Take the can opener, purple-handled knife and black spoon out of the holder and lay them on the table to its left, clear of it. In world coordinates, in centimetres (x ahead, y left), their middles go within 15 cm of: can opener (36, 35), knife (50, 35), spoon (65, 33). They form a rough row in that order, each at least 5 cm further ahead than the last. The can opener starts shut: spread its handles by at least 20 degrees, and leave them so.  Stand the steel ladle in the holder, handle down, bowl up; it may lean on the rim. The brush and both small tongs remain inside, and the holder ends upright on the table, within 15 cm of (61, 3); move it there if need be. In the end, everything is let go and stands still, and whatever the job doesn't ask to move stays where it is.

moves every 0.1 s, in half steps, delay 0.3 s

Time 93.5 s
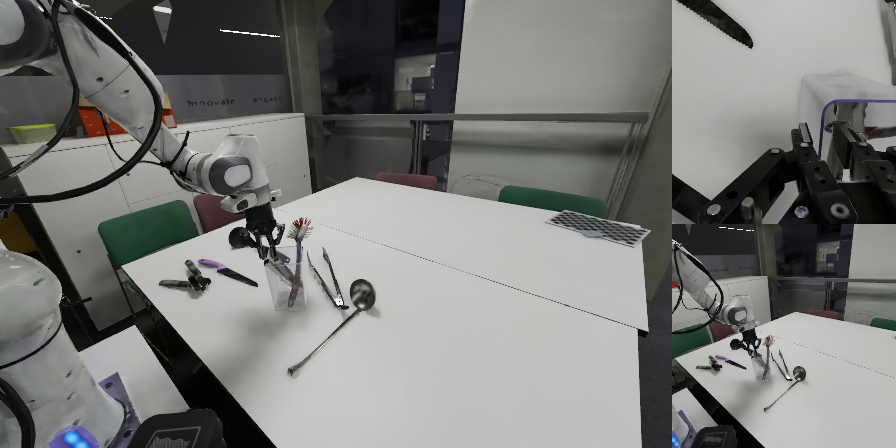C526 R442608434503600501600497508026e386476353

R558450437487524502500
R567472435485528503500
R575484432482532503500
R576488434482534503500
R578492437482536503500
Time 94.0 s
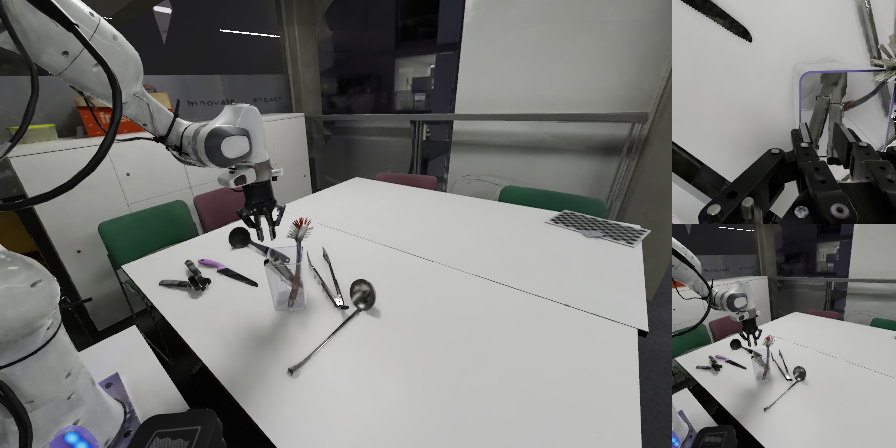C526 R446593430501600501600499502026e383474343

R584498438482536503500
R588504438481538504500
R584506443481536504500
R585516450481536504500
R585526457481536504500
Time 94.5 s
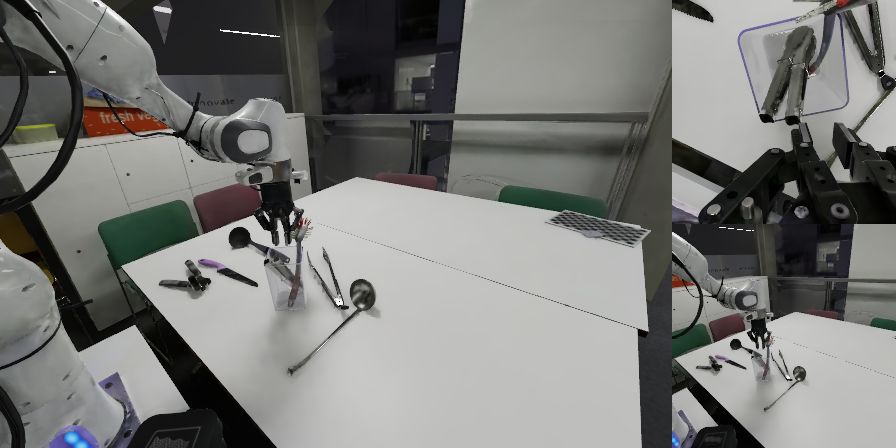C526 R459592418497600495598502483026e386474344

R576530466482532506500
R573544475483532504500
R572556481485530506500
R573562485485530506500
R572570488485530506500
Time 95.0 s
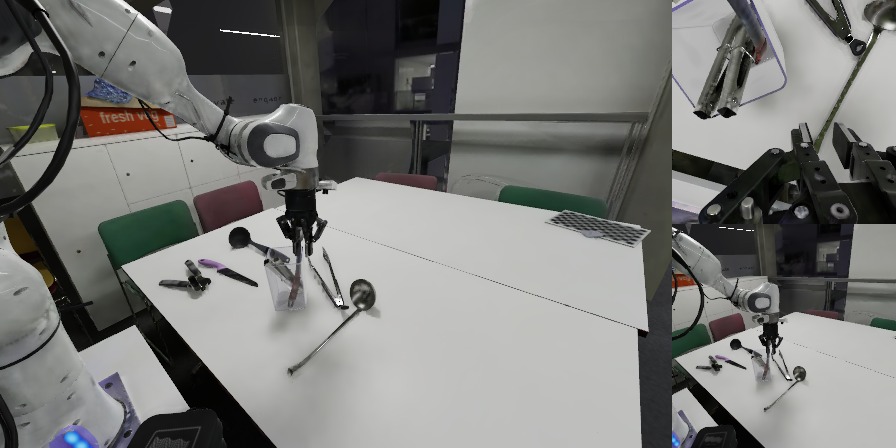C526 R473596409494599489593502464026e393477350

R575572491485528506500
R570572495486528505500
R557554497488522504500
R549546497488520504500
R543536499490516503500e528550556
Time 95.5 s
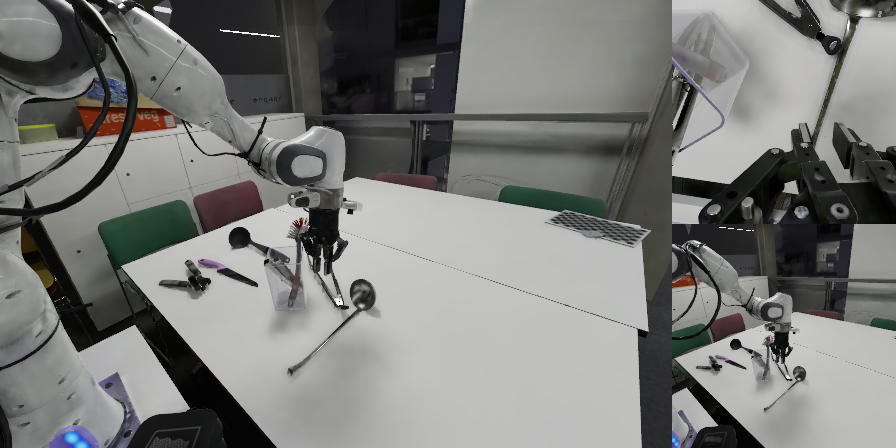C526 R485609405489598485586502449026e403484361

R539528499490516503500e521546554
R535524497490514503500
R528520502490510503500
R523514501492508503500
R520510501492506503500
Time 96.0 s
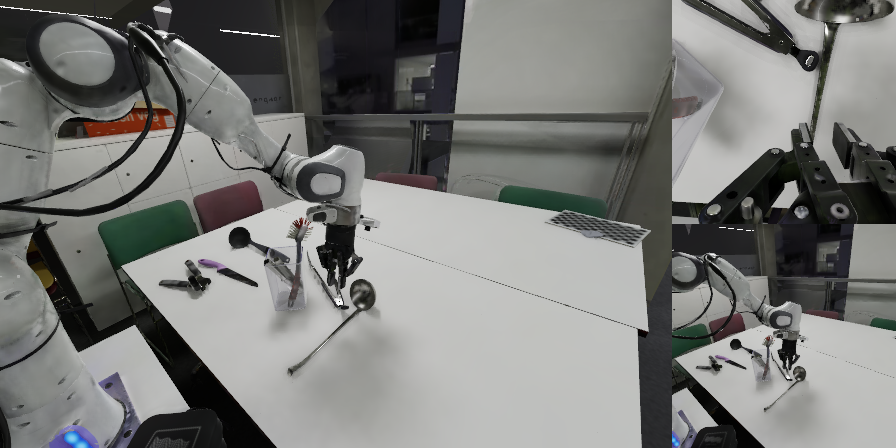C526 R492618404486598484580502440026e410492369

R519508499492506503500e501530539
R518508497492506503500e499532540
R518508497491506501500
R514506500493502500500
R510500500494502502500
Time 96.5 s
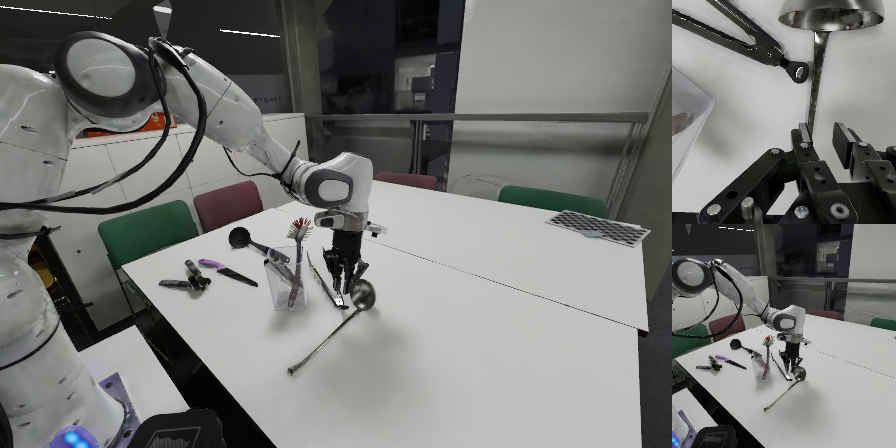C526 R496622404484597483578502437026e412497373

R506496501494500502500
R506492501e496512518
R503490500
R503490500
R503494500
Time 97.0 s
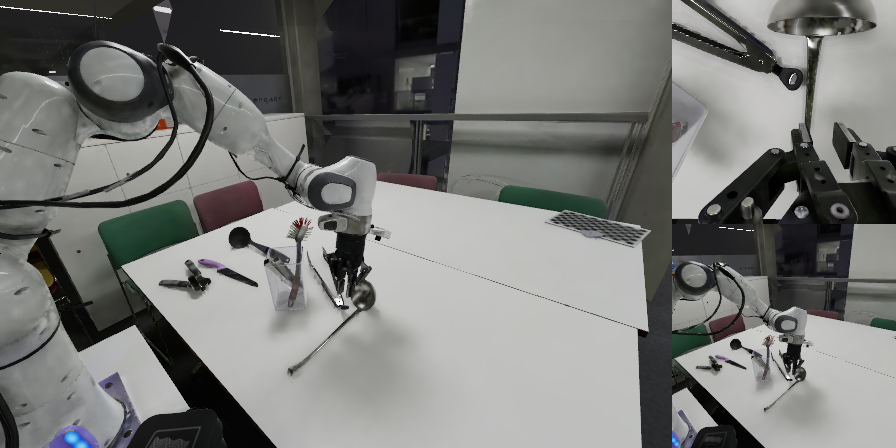C526 R497624404484597482576501435026e412499376

hold
hold
hold
hold
hold
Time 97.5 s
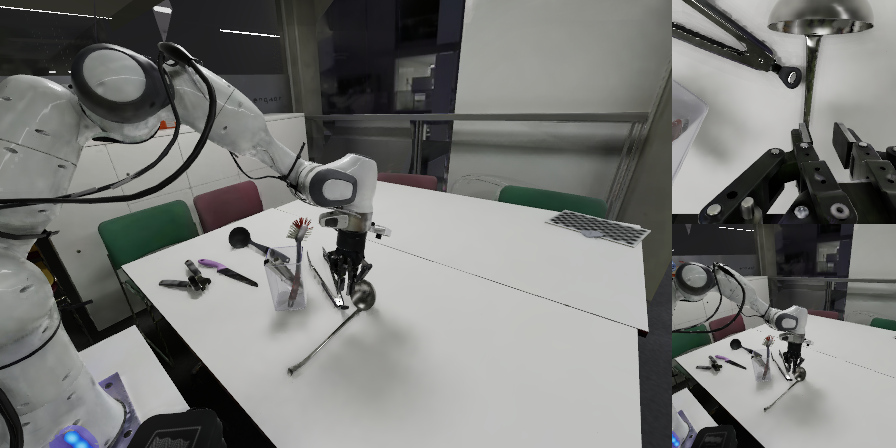C526 R498623404483597480577500436026e412500378

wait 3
R495528496
R493556493
R492584489500502500500
R495580489
R496580491e507534527
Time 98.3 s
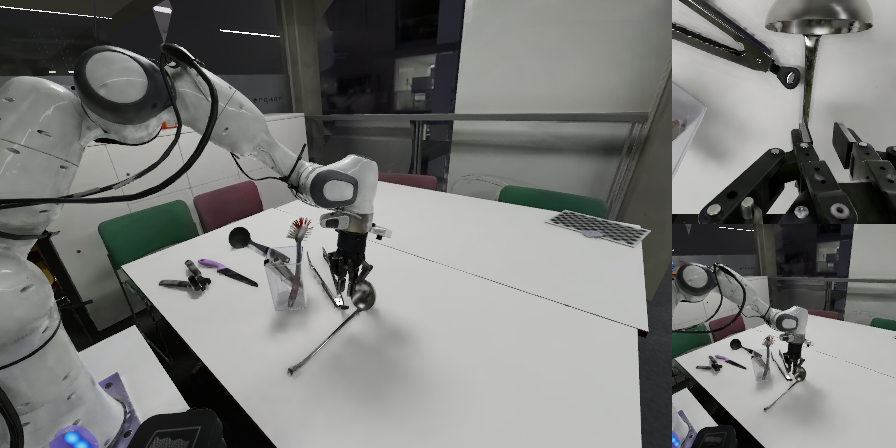C526 R498624404483596480576500436026e412502379

R497570492e503532525
R497560492
R499546491
R499540491
R499532491
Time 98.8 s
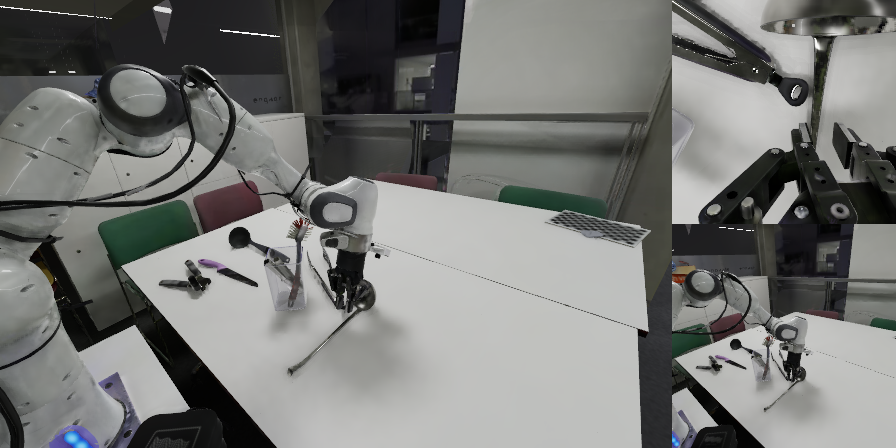C526 R496637402481596480576501435026e414507383

R500528493
R498526494e492512516
R498526494e490512517
R497526492
R499528491
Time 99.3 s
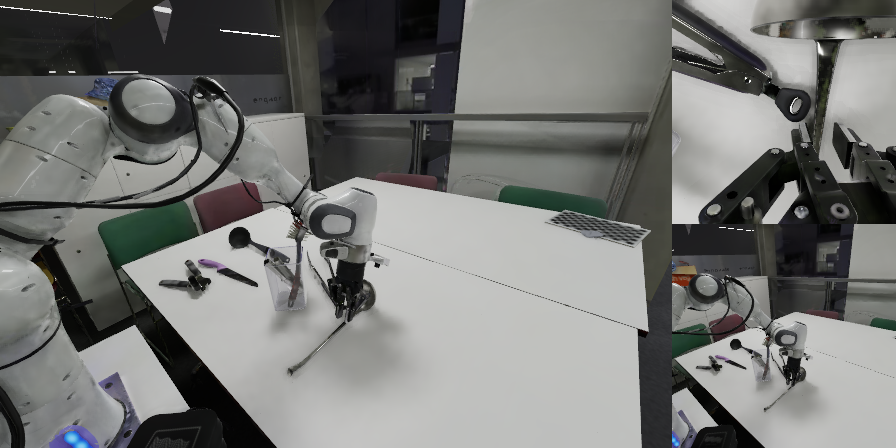C526 R495643401481596479576501435026e415511385

R499522491
R501514492
R501508492
R501506494
R501504494
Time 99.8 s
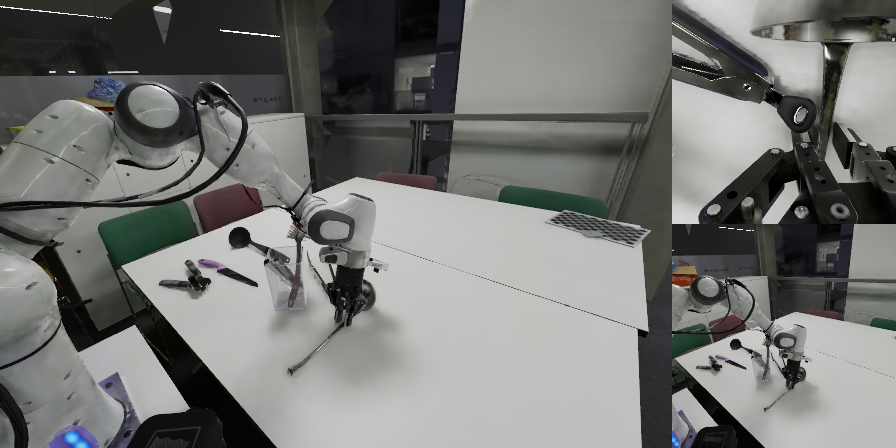C526 R495647401481596480576501435026e414513387

R501506494
R499504496
R497504495
R497504495
R497504495
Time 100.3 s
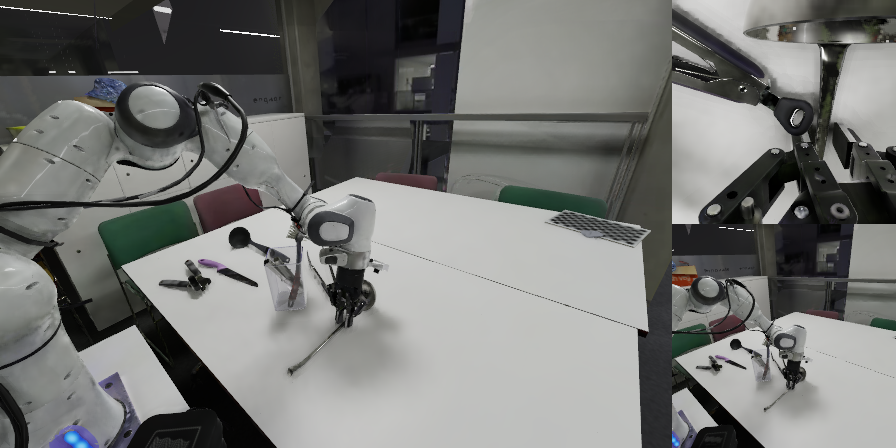C526 R495647401482596480576500435026e414513387

R497504495
R497504495
R496504498
R496504498
R496504498
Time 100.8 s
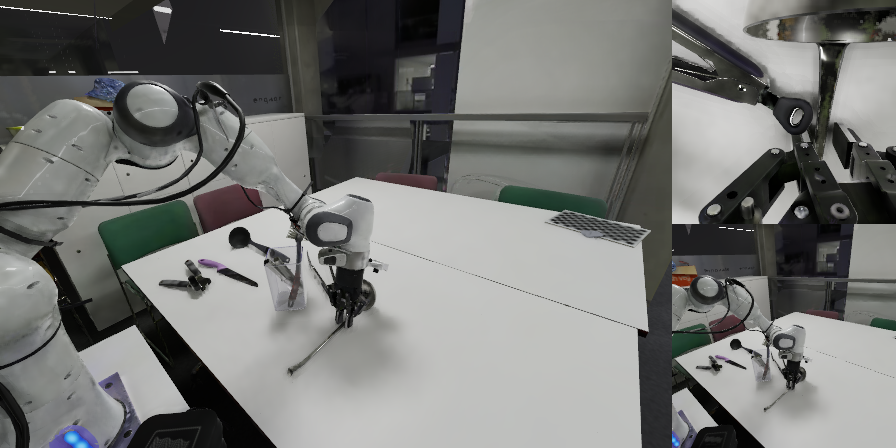C526 R495647401483597480576500435026e413513387

R496504498
R496502498501500502474
R496502498501500502474
R496502498500500500478
R498496501500500500487
R500496503500500500489
R500496503500500500489
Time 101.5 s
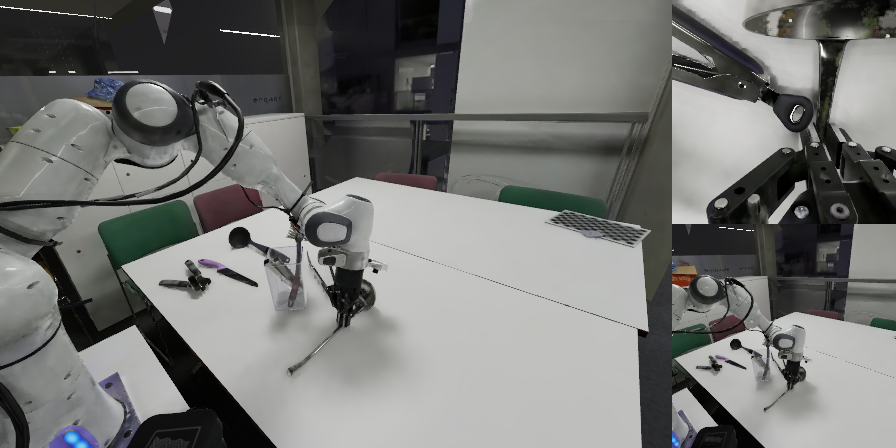C526 R495647400483597480576500435012e413512387

R500496503500500500489
R500496503
R500496503
R498496504
R498496504
R498496504
R500496503
R500496503
R500496503
R500496503
R500496503
R500472503
R500448503
R500424503
R500404500501500502490
R493392500507498500490
R487388502512496499490
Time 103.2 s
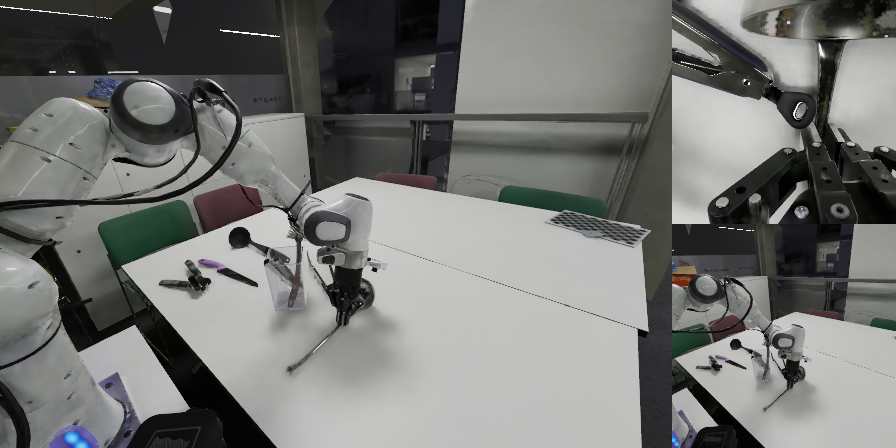C526 R494645401484597480576500435011e412511387

R476386505522490499490e453410440
R469384508529484496490
R464382511537480496490
R463382517541480493490
R461382518544480493490
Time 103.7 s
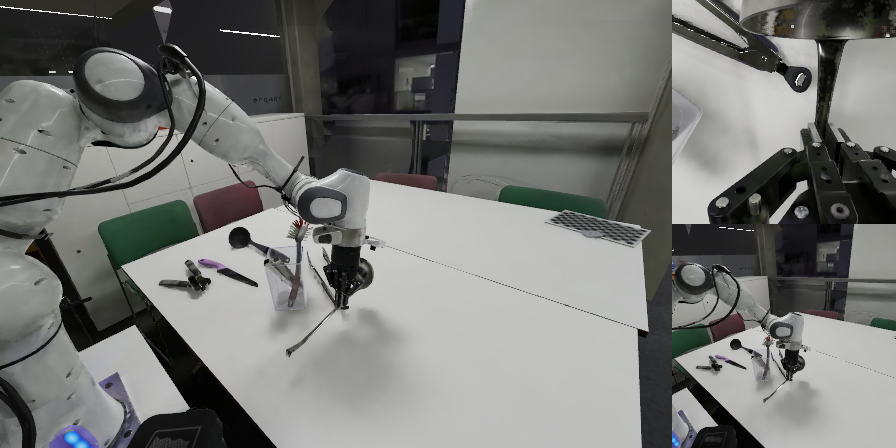C526 R494629403486598486579502438011e407500381

R462380519546480492490
R462380519547480491490
R463380521547480491490
R463380521547480491490
R465378520547478491490
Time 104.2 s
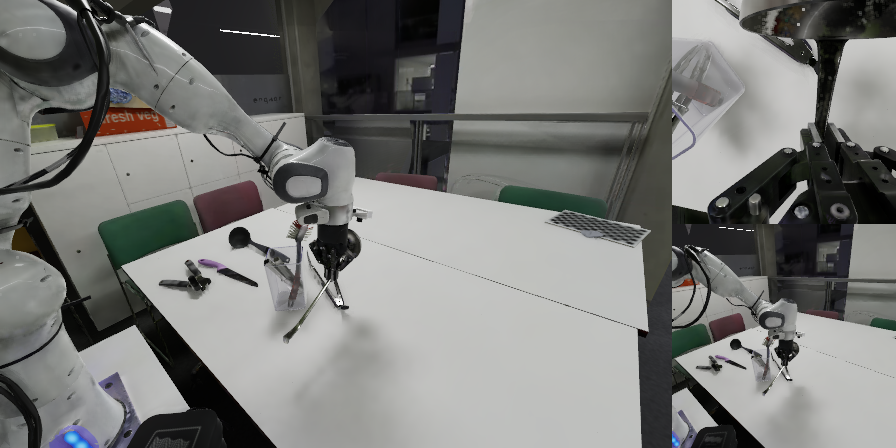C526 R488610406491599506586511451011e399485364

R468378520547478491490
R469378519547480491490
R471378521547480491490
R472378520547480491490
R474378519547480491490
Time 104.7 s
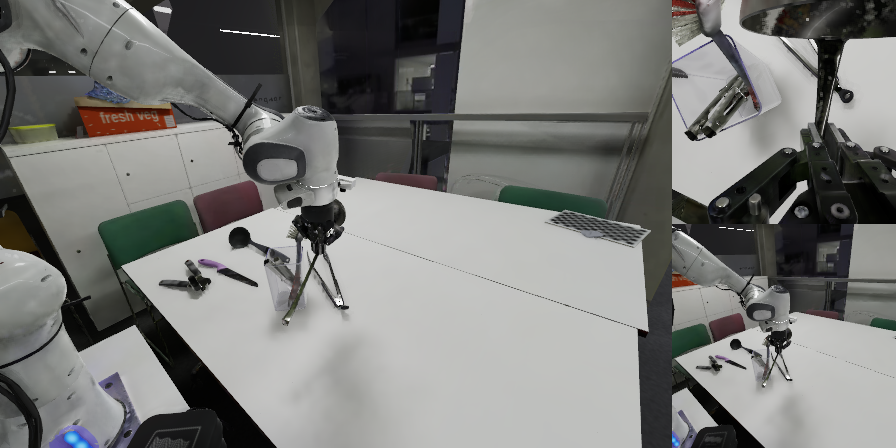C526 R482592410493595531593518468011e392475343

R476378517546480492490
R474380519546480492490
R471380518544480493490
R469386522544480493490
R467392523543480494490e477510430
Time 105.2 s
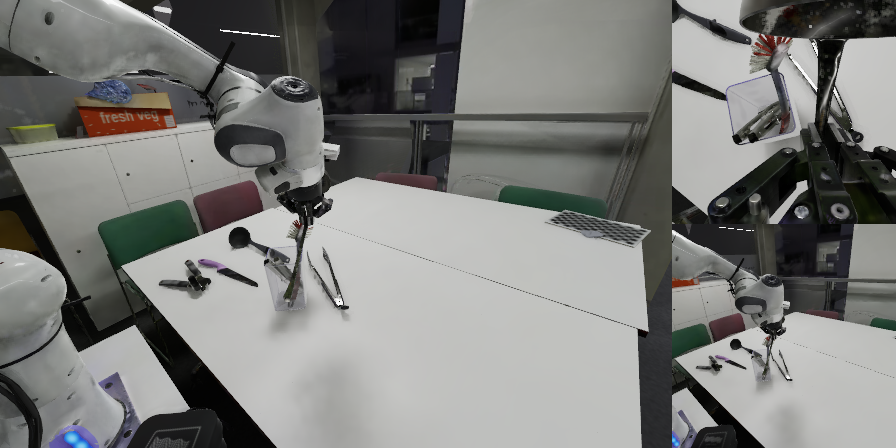C526 R476573414492584553597518486010e386473325

R465402527541480495490e484510440
R465410530541482495490
R457420540540480494490
R450426550543480494490
R456438546538482495490
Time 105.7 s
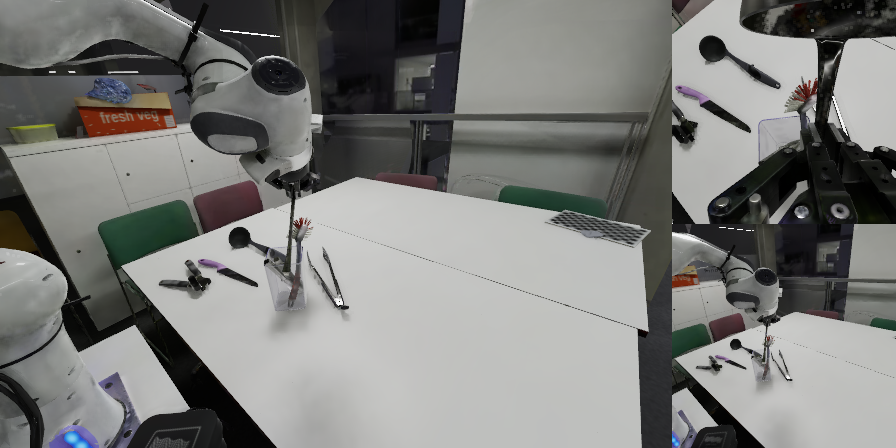C526 R469556418488570571599515503010e382474311

R454452550537484496490
R458464552534486496490
R461472552531488495490
R481478538522494497490
R489480533519498496490
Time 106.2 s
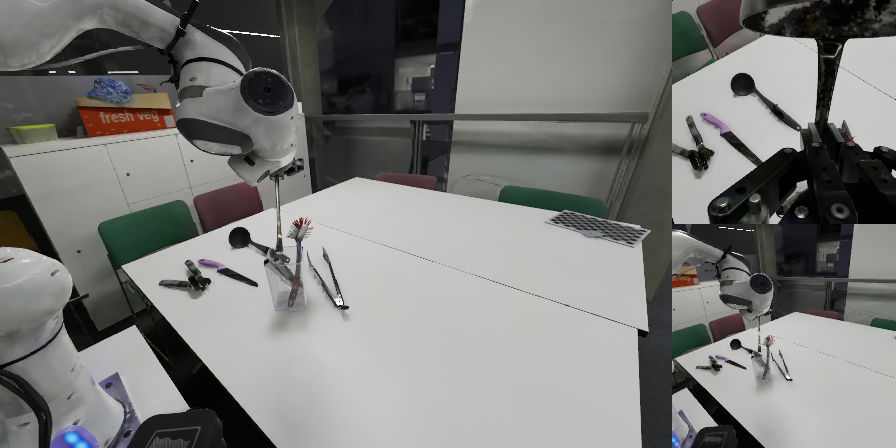C526 R458548428480553582598509518010e382476305

R496478530517498496490
R498476528518498497490e511500502
R501476526517500496490
R506478523515500497490
R508480519512502496490
